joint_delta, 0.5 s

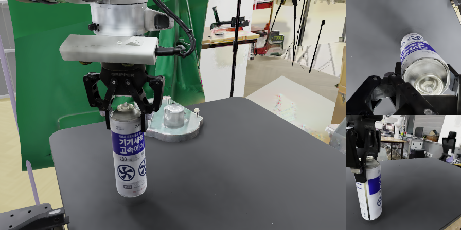R joints 15 -5 27 -150 5 144 -23, 321 281 173, 0 -2 -100, -87 50 -1, 61. Camera 220 -231 442, 31 84 -43, 94 -35 0

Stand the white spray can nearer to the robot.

R503523508482501549514460
